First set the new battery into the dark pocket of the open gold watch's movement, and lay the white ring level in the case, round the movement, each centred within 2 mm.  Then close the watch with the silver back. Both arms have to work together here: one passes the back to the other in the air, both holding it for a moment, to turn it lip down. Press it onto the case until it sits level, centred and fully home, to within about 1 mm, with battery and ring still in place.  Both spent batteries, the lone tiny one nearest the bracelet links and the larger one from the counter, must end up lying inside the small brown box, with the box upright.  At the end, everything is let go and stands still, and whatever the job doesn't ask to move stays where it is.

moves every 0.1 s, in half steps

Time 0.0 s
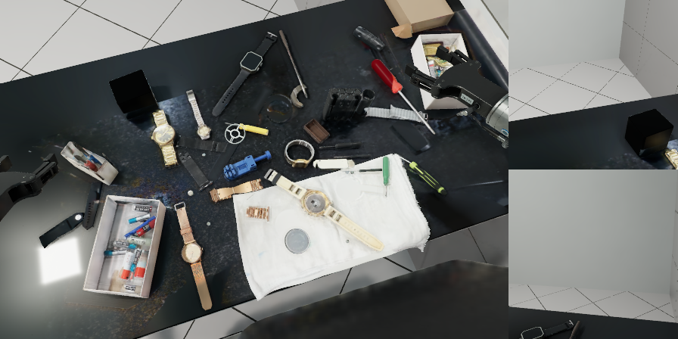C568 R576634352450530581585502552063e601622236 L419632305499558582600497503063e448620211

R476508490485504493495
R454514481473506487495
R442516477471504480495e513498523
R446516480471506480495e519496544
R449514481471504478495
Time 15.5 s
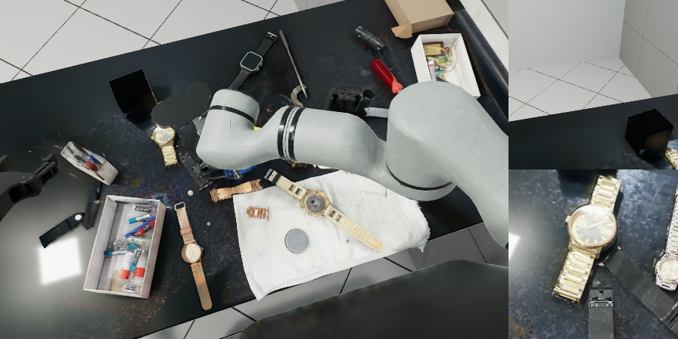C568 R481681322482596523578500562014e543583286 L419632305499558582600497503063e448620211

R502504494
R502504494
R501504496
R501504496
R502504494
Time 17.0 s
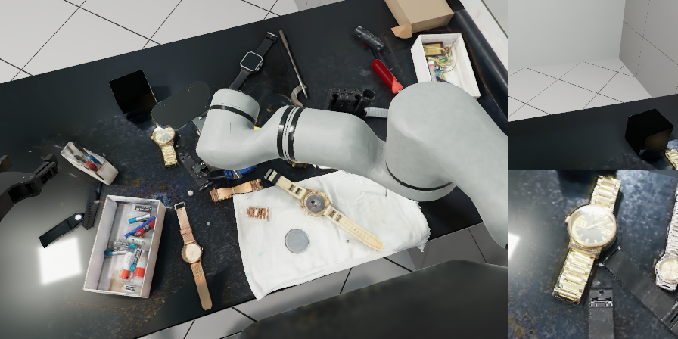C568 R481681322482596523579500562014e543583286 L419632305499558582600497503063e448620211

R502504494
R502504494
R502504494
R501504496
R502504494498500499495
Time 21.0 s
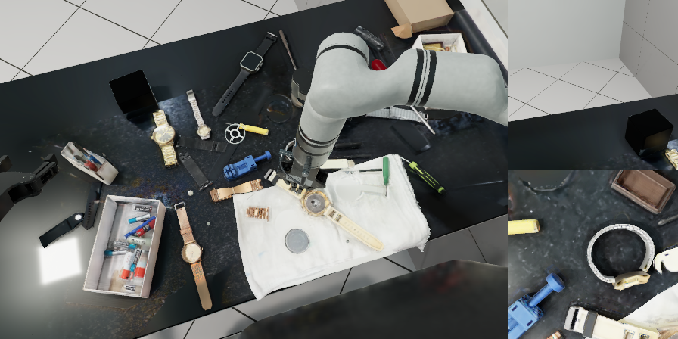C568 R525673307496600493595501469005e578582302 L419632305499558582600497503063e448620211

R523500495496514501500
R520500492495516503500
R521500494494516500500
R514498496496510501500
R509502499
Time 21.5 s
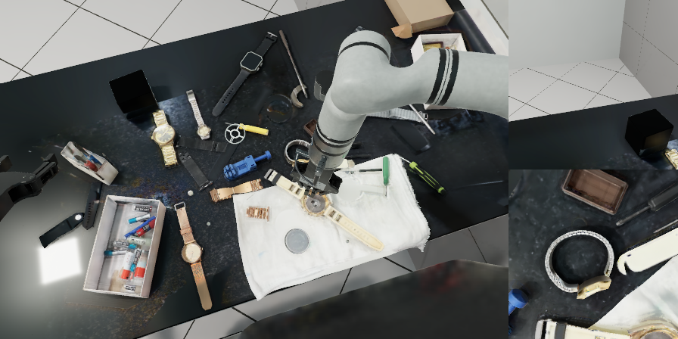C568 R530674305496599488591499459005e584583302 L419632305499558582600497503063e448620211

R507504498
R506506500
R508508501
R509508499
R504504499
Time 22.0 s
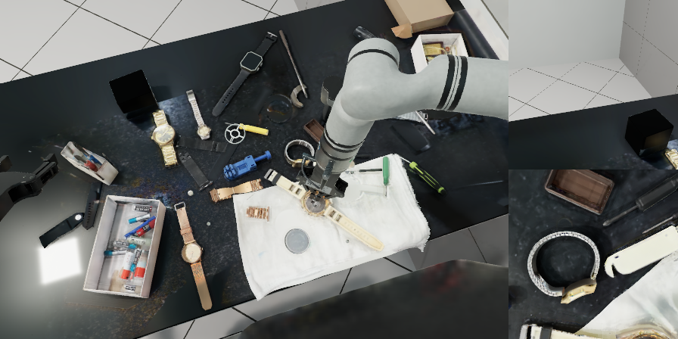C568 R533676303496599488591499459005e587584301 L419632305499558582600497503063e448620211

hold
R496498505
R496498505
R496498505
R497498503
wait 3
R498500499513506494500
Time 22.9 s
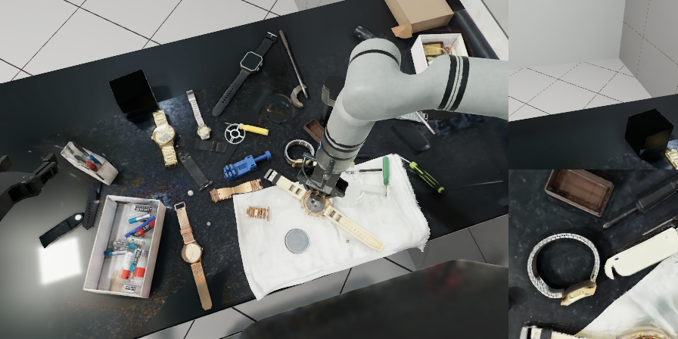C568 R533676304496599491590500457005e586584301 L419632305499558582600497503063e448620211

R500502500526514485500
R499504496529512482500
R499502497529510482500
R499502497529510482500
R499504496529510482500
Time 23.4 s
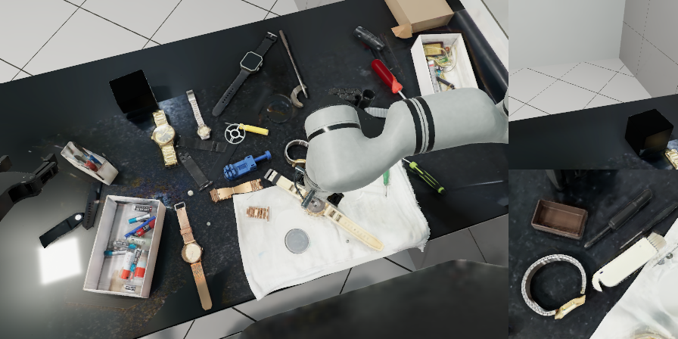C568 R534676305510598514583499444005e576584301 L419632305499558582600497503063e448620211

R498506493518506489500
R496510494508500494500
R503508499
R501502496
hold
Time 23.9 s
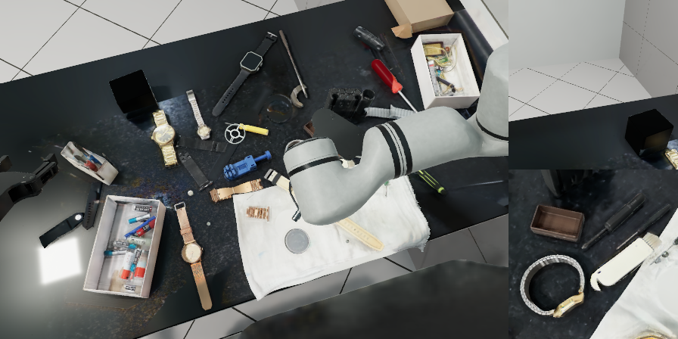C568 R533677304516596523582500442005e569586299 L419632305499558582600497503063e448620211

hold
hold
R503502497
R503502497
R503502499
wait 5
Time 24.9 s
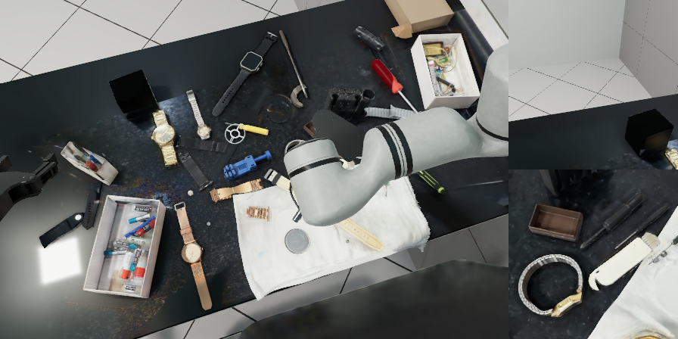C568 R533678304516596523582500442005e569586299 L419632305499558582600497503063e448620211

R500500500500500500514
R500500500500500500506
hold
hold
hold
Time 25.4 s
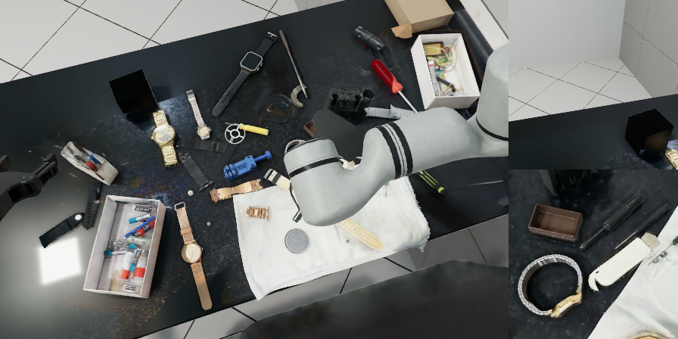C568 R534678304516596523582500442012e569586299 L419632305499558582600497503063e448620211

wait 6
R500498500
R500494500
R501496496500500500495
R501500496503500499495
R501500498503500499494
R501500498503500499495
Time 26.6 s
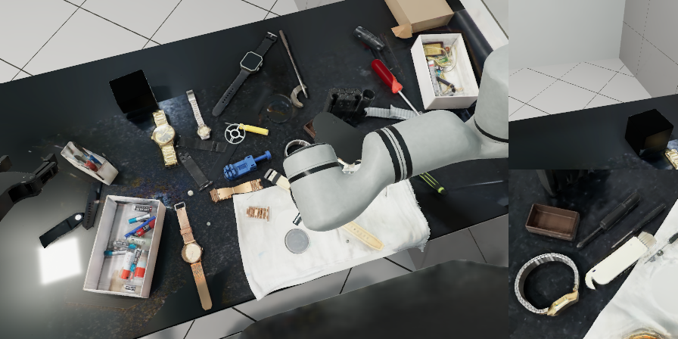C568 R534678303517596523582500442001e569586299 L419632305499558582600497503063e448620211

R500502500
R498506499
R497506501
R500508500
R500504500498500499504
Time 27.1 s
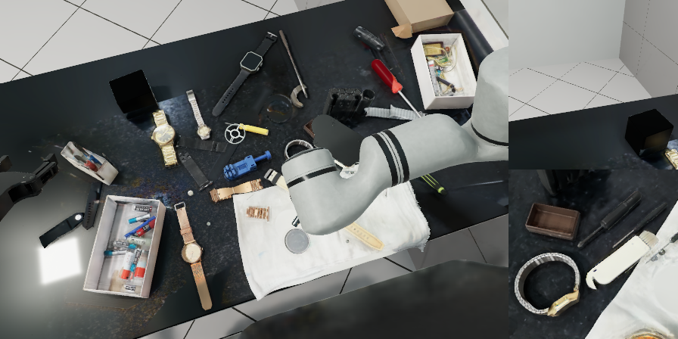C568 R534679303517596524581500442000e568587298 L419632305499558582600497503063e448620211

hold
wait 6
R499502497
R499502496
R497502495
R496502492
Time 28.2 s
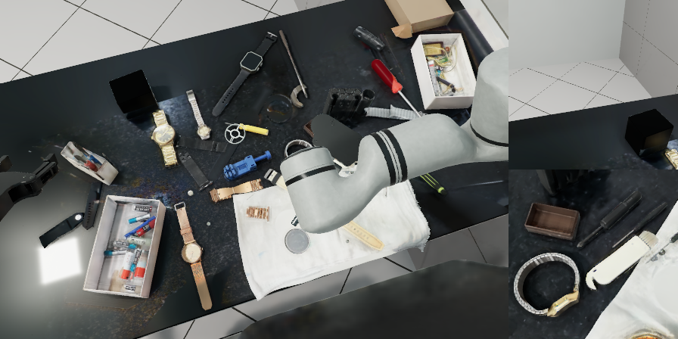C568 R534679303518595524581500442000e569587298 L419632305499558582600497503063e448620211

R496500492494500504500
R497496495491498508500
R499498497480500515500
R502498501475502519500
R506498506473504518500
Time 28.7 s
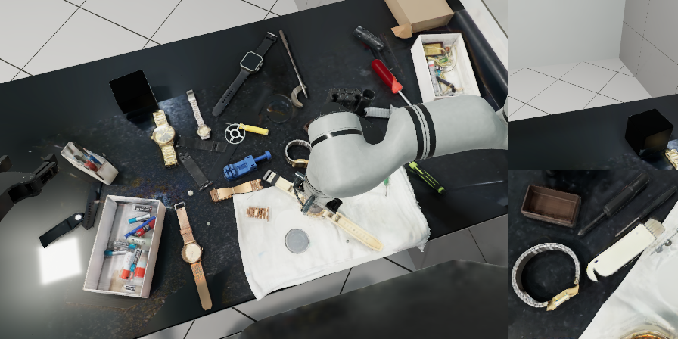C568 R533679302507599509582500443000e578586300 L419632305499558582600497503063e448620211

R505498504473502518500
R503502505485504512500
R503508503497506503500
R498506499
hold
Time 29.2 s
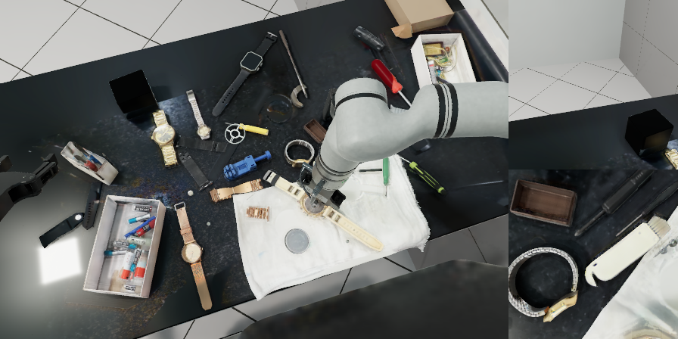C568 R533680303500600500581500442000e585586301 L419632305499558582600497503063e448620211

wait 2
R497480501
R496460505
R481440519499498502500
R474434529
R474454527504482499514
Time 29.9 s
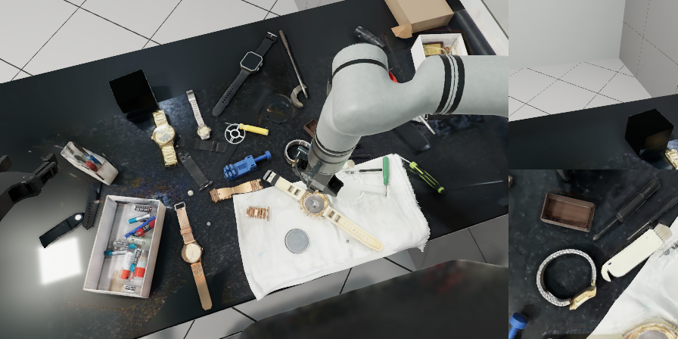C568 R531670305500600499582500442000e583581302 L419632305499558582600497503063e448620211

R480476521507466498507
R482490517507462498505
R479494518507464498500
R477498520509464499500
R477498520509462499500
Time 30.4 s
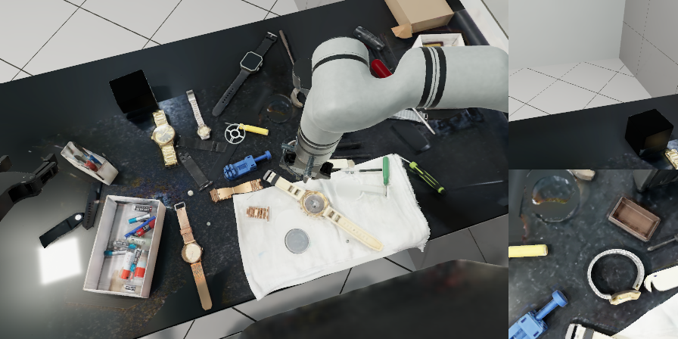C568 R526667311500600506596501472006e577577303 L419632305499558582600497503063e448620211

R477498520507462498507
R477496520509464499506e482504496
R477496520509464499507e486504498
R475498517506462500500
R475498519506462500506
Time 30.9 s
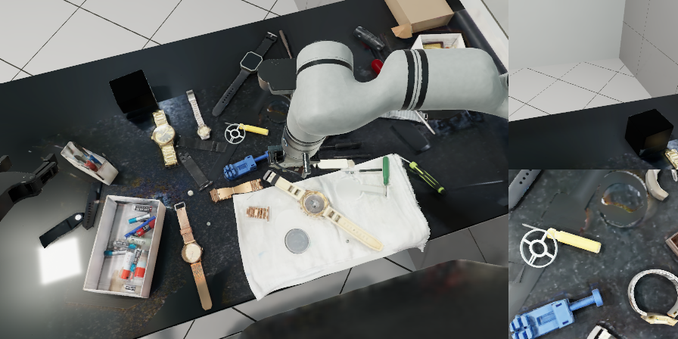C568 R520667316498599513600501508015e573577303 L419632305499558582600497503063e448620211

R477498520507464498500
R476498522509464499506
R477496520509464499500
R477496520507464498506
R476498522507462498500
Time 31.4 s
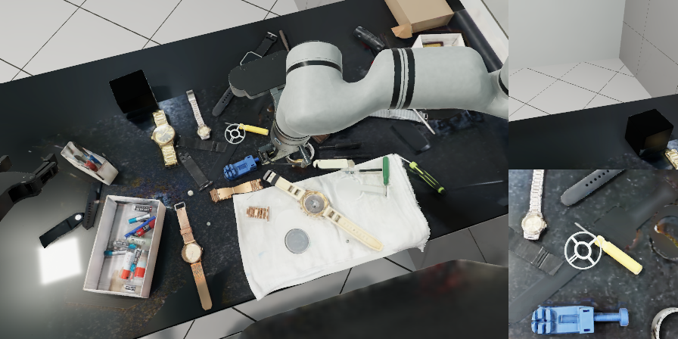C568 R514667322495598519590497544024e570576302 L419632305499558582600497503063e448620211

R477498520508464501505
R477498518508464501500
R479496520507462498506
R478496522507464498505
R475496519506464500506e497506497
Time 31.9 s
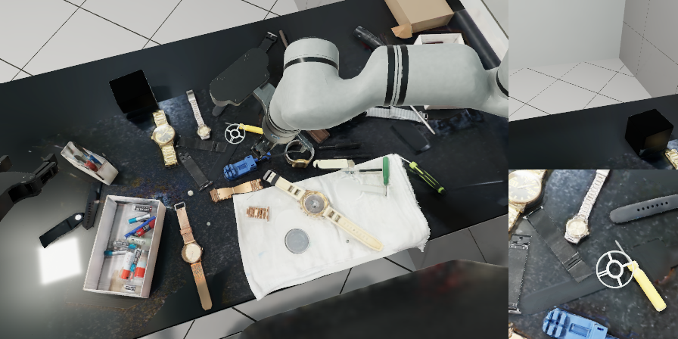C568 R509667327488597522569492572032e569575302 L419632305499558582600497503063e448620211

R475498517506464500500e499508497
R477500518508466501505
R477500518507464498500
R481500519507464498506
R477496518506464500500
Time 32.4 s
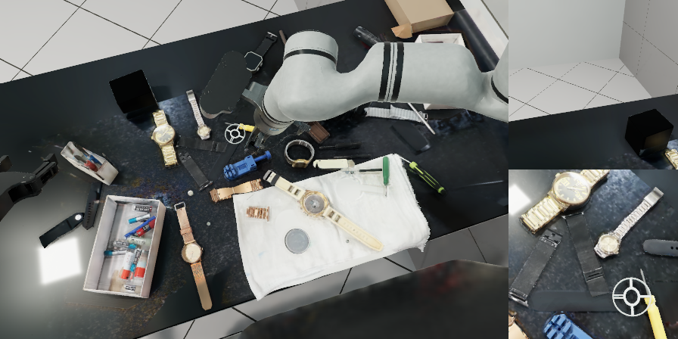C568 R504667331483596524543486589039e568576302 L419632305499558582600497503063e448620211

R477500518506464500506
R479502518507466498500
R475508517504476499505
R473510518502490501500
R475508513499496502500
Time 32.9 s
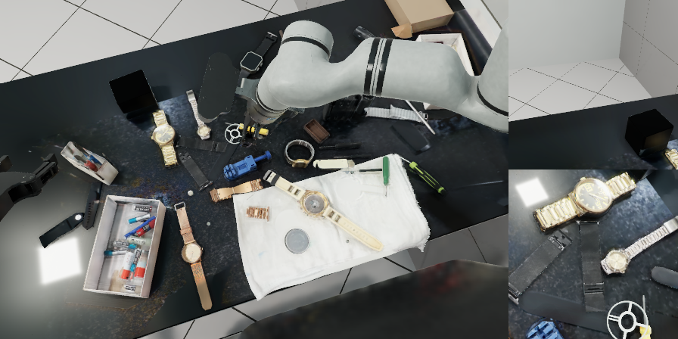C568 R498669338478595523519481596046e565577301 L419632305499558582600497503063e448620211

R477508505
R484508505
R484506505
R482506503
R484506503
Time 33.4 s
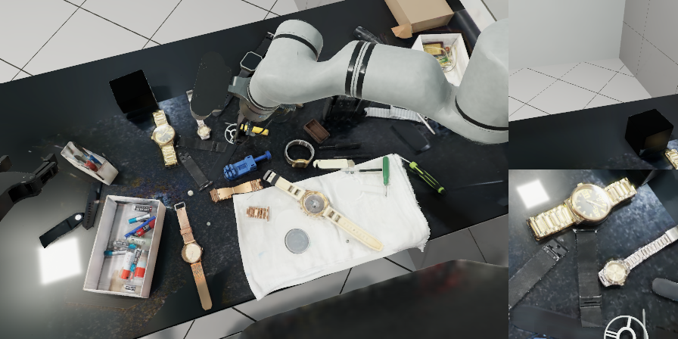C568 R495672340478595523519481596046e560579298 L419632305499558582600497503063e448620211

R484506503
R487504502
R488500498
R492498497
R494496498
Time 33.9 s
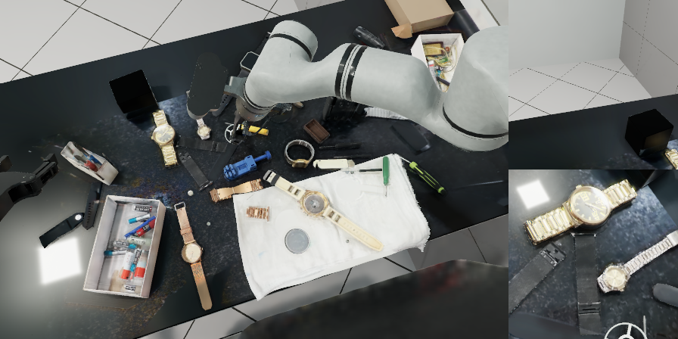C568 R494673341477595523519481596046e557580297 L419632305499558582600497503063e448620211

R494496498
R494496498
R494496498
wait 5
R494510498500500500506
R491518497500500500506
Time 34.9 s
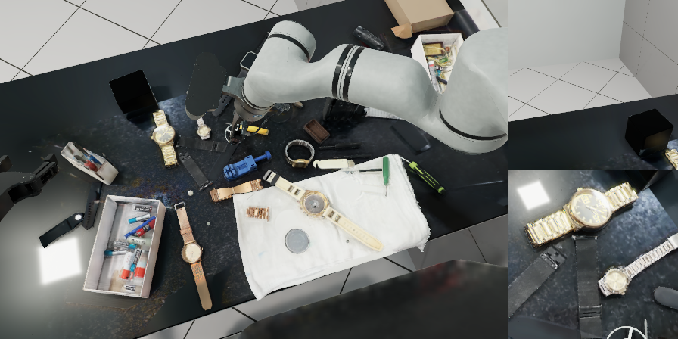C568 R493674340477595523519481596050e556580296 L419632305499558582600497503063e448620211

R487518494
R491514495
R495514496
R496510499
R498510499
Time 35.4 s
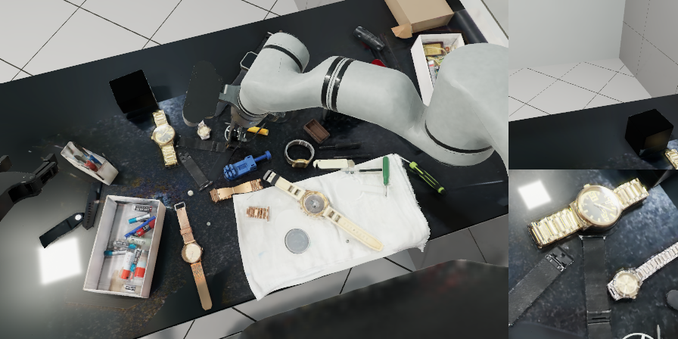C568 R492677340477595523519481596052e553582294 L419632305499558582600497503063e448620211

R498512499
R500510500500500500495
R500506500500500500495
R498502499500500500495
R498502499500500500495
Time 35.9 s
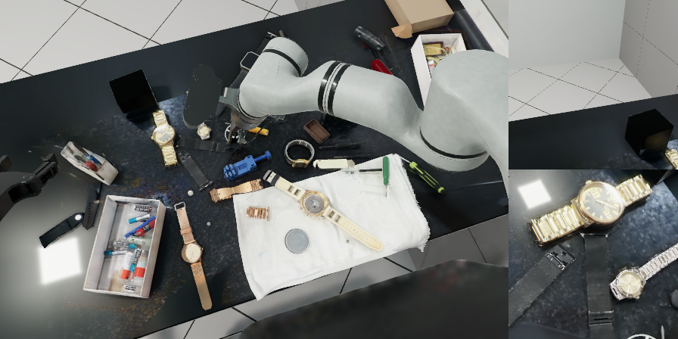C568 R492679339477595523519481596046e552583293 L419632305499558582600497503063e448620211

R499500502500500500495
R499500502502500501495
R500500500502500501495
R505500504500500500495
R504500506500500500495
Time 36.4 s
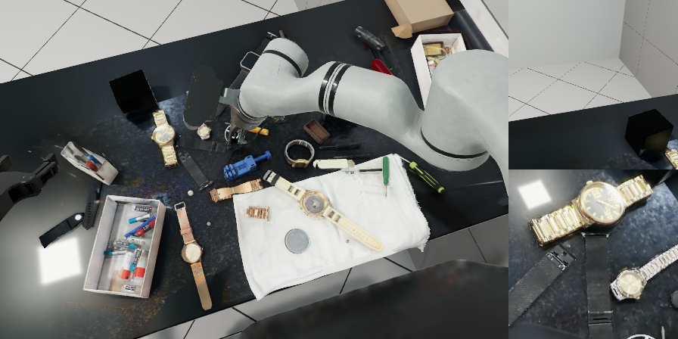C568 R492679340477595523518481596042e553583293 L419632305499558582600497503063e448620211

R500500500500500500509
hold
hold
hold
hold
R500488500
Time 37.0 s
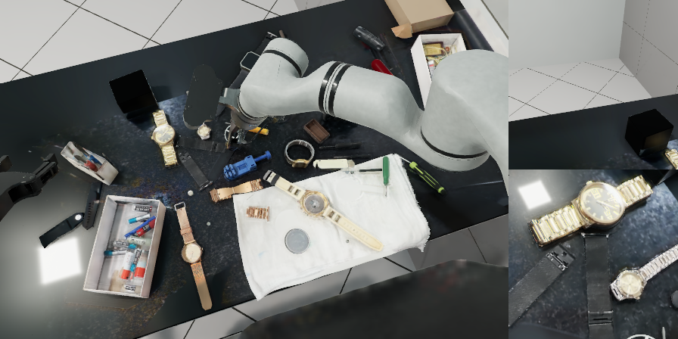C568 R491679339477595523518481596042e553583293 L419632305499558582600497503063e448620211

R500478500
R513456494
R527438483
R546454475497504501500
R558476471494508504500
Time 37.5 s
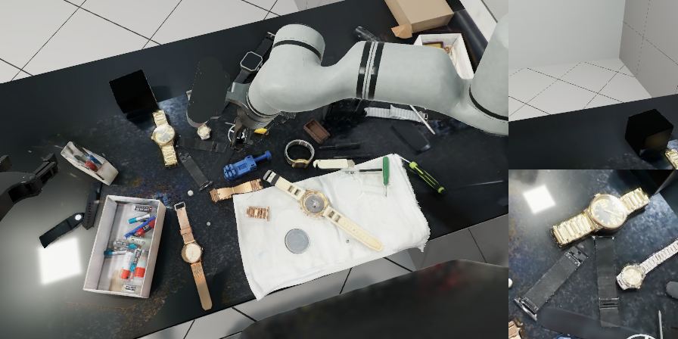C568 R496668333475595521520484597042e565577300 L419632305499558582600497503063e448620211

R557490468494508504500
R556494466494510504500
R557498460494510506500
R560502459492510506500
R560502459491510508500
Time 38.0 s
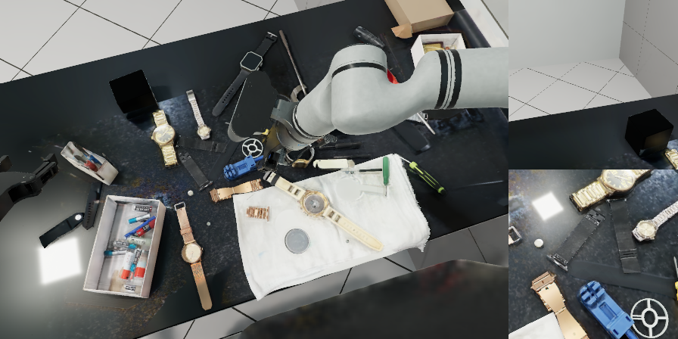C568 R508667322472594517528491596042e582577303 L419632305499558582600497503063e448620211

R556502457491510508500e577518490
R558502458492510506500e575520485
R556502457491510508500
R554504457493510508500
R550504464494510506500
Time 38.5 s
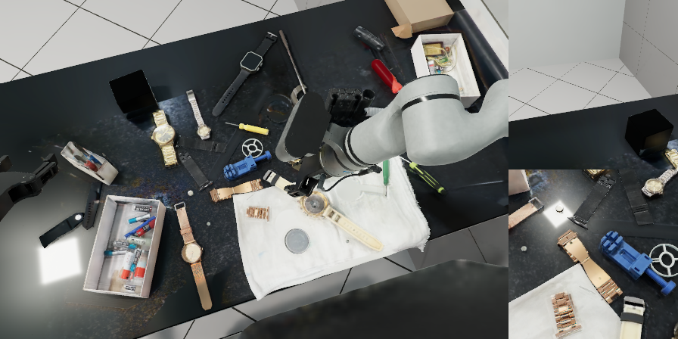C568 R521667310466593512536500593042e601581300 L419632305499558582600497503063e448620211

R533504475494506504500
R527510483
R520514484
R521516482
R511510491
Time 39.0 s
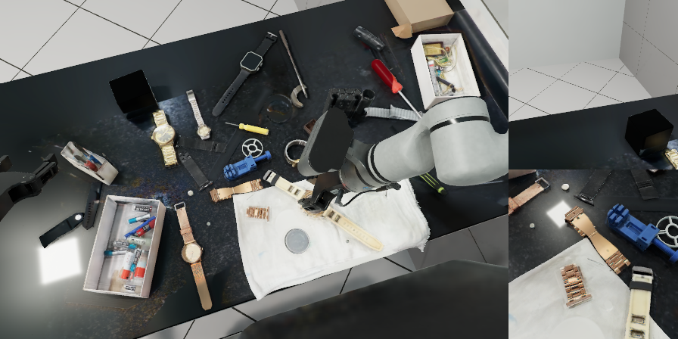C568 R528670304465593511538503592042e609583296 L419632305499558582600497503063e448620211

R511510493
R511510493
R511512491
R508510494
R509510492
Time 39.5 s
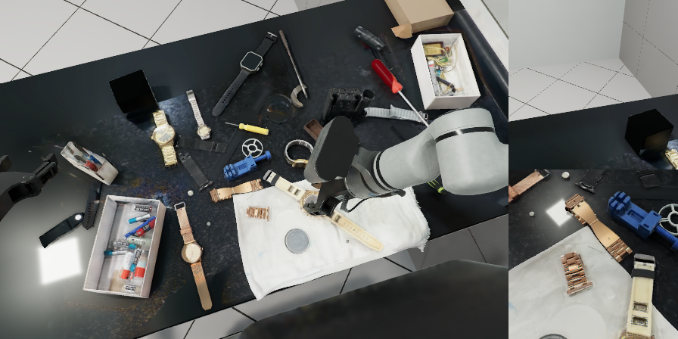C568 R531673302465593511538503592042e611584294 L419632305499558582600497503063e448620211

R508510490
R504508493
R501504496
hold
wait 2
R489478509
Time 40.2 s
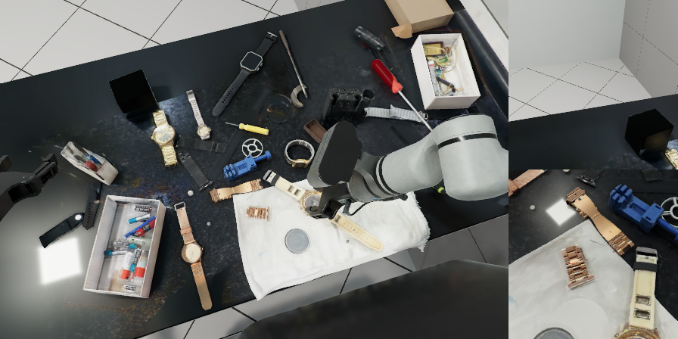C568 R531673301465593511538504592042e611585294 L419632305499558582600497503063e448620211

R481456519
R470462534501516498500
R470484539497530495500
R461494536497532495500
R458496537497534495500
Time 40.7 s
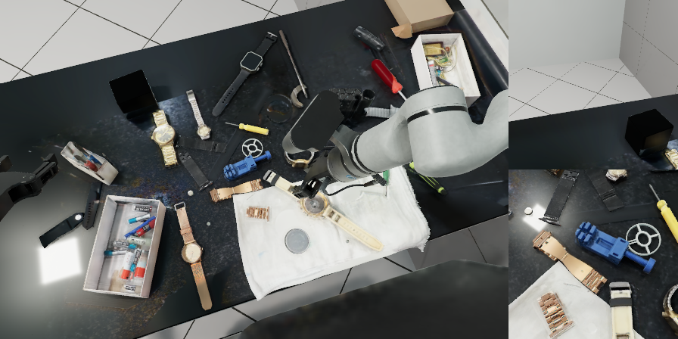C568 R525668310471594516558504581041e601583299 L419632305499558582600497503063e448620211

R456496536497532495500
R458496539496534494500
R459498535496534494500e425512505
R458498532496534494500e424512500
R458500530496536494500
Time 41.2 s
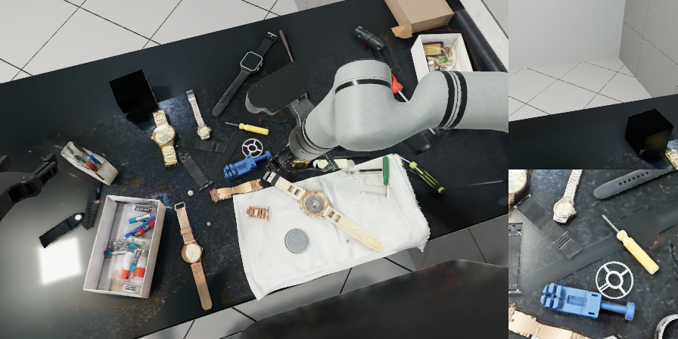C568 R516668320482596520580503561041e584585301 L419632305499558582600497503063e448620211

R458498532495536496500
R458498532495534496514
R458500530496534494508
R470498513497518497500
R474504508498508499500
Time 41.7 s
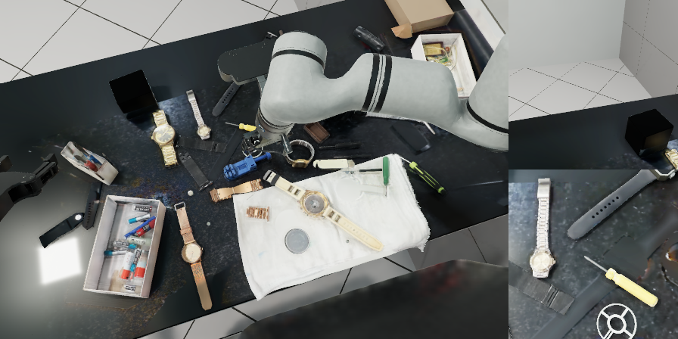C568 R508668328492597521594500535050e565583299 L419632305499558582600497503063e448620211

R478512516498510499500
R474510515498508499500
R482504504
R487506502
R488510504
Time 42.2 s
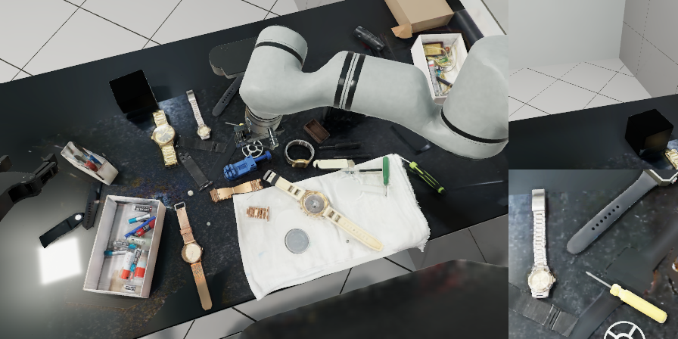C568 R504671332494598521595499530050e558582296 L419632305499558582600497503063e448620211

R486510504
R486510504
R488510504
R488508504
R487506502
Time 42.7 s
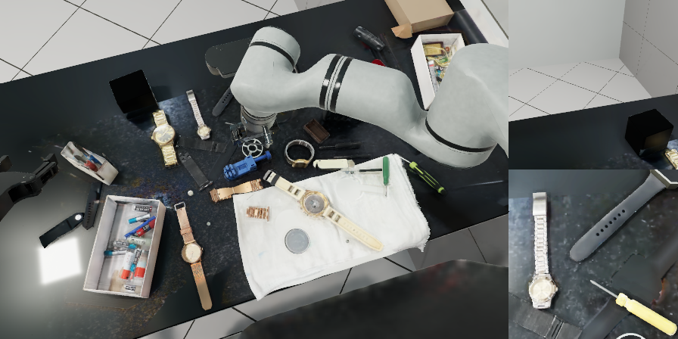C568 R502674334494598521595499530050e554582294 L419632305499558582600497503063e448620211

R490502499
R495500496
R497500497
hold
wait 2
R499510497
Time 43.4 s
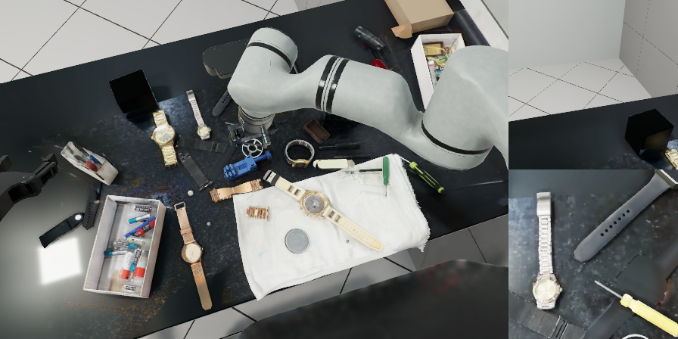C568 R502674334494598521595500530050e553582293 L419632305499558582600497503063e448620211

R499518496
R502520494
R503518497
R503512499
R503510499
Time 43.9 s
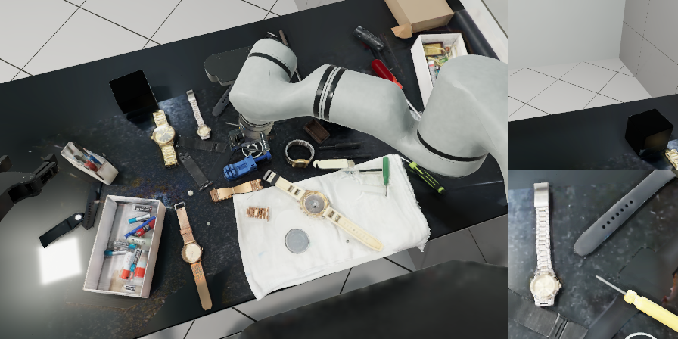C568 R501678333493598520595500530050e552584292 L419632305499558582600497503063e448620211

R503512499
R503516499
R502514501
R502508501
hold
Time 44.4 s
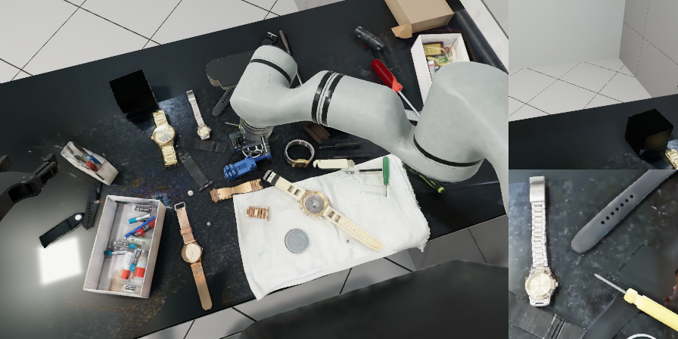C568 R502680333493598520596500530050e552585291 L419632305499558582600497503063e448620211

hold
hold
hold
R500502500
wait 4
R500502500500500500495
R500500500500500500495
R498500499500500500495
R499500497500500500495
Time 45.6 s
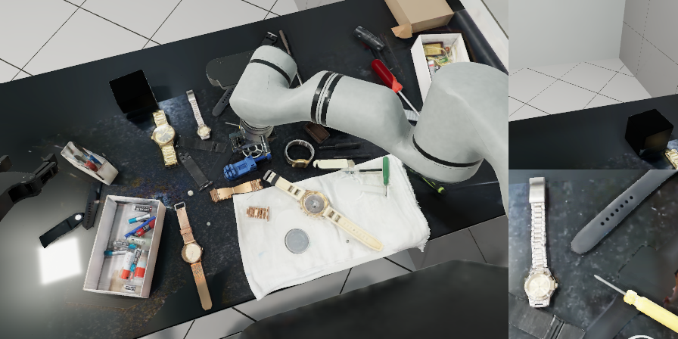C568 R502680333494598521595500530045e551585291 L419632305499558582600497503063e448620211

R499500497500500500495
R501500498500500500495
R502500501500500500495
R502500501500500500495
R502500501500500500495
